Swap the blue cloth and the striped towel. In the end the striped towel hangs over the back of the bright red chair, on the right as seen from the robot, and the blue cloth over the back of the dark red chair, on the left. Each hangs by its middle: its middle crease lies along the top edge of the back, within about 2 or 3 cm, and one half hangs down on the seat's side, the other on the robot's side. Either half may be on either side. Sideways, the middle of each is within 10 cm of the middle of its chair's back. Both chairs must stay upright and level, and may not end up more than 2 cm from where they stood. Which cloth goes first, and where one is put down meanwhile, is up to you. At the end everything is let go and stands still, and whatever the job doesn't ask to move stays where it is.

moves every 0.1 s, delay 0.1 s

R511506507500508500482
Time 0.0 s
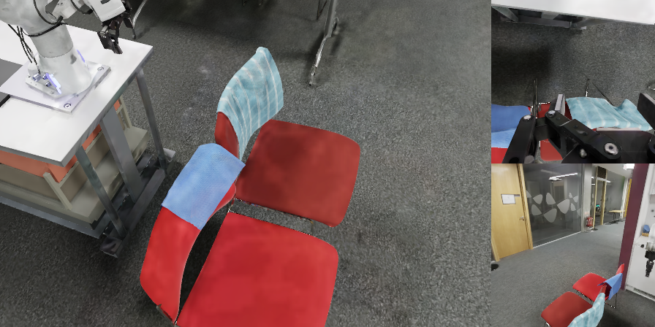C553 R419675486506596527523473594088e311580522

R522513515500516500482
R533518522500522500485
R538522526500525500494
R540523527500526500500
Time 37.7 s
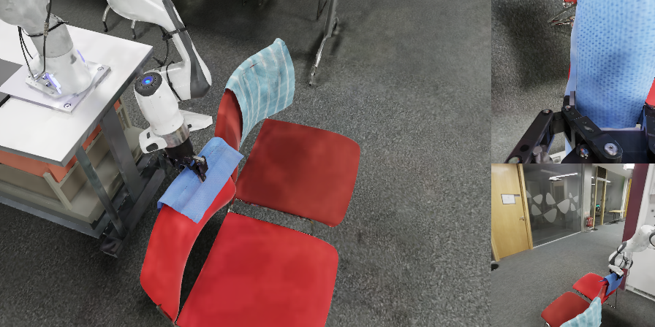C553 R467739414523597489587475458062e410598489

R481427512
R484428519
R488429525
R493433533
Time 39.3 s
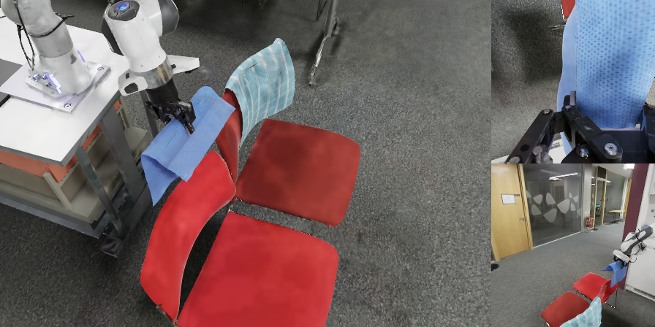C553 R462701424524596488587473458061e380575501

hold
R501498515500496502490
R502497530501493504490
R503496542501491506490
R505496549502490506490
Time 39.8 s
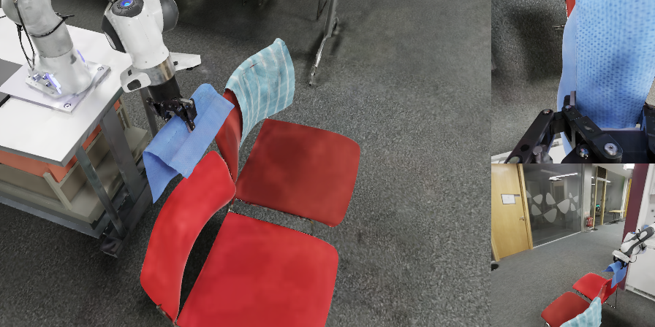C553 R463701428521597489589476462061e379574502

R506496551502490505490
R507497550502491505490
R504498535501494503490
R508499534501495503490
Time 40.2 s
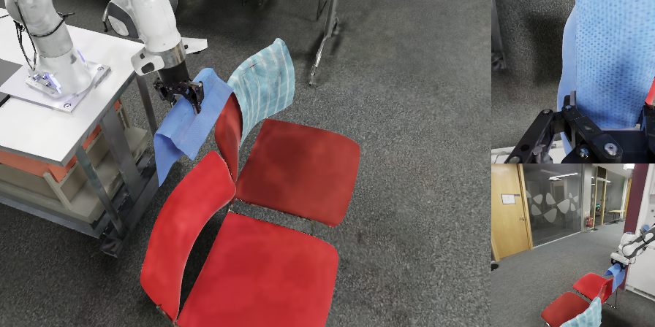C553 R465700443516598492594482471061e374573503

R512501536501495503490
R516502542501494503490
R515502535500496502490
R516502535500496503490
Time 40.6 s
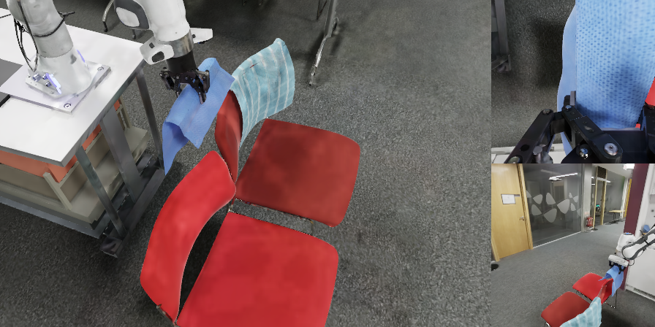C553 R468700453513599493596486476061e373572504

R517502536500495503490
R520502540500494504490
R519501531500496503490
R521502531500496503490
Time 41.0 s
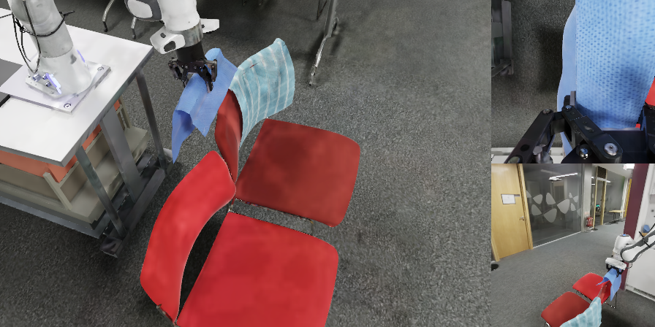C553 R471701465511599495597489481061e374572506

R522504531499495504490
R524506536499495505490
R522507530499496504490
R523515529499496504490
